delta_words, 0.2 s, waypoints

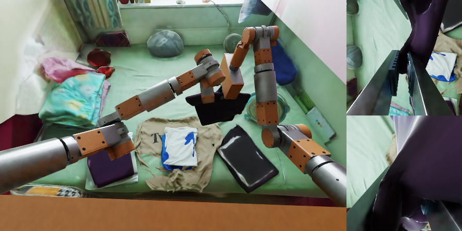R 217 535 528, -2 99 13, 1 13 -99, 22. L 145 508 531, 23 86 46, 8 46 -89, 9. Base. Camera 1009, 0 79 61, 100 1 0

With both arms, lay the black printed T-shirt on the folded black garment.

R right 3 tipaway 0 close 22 L right 3 tipaway 0 close 9 B500500500
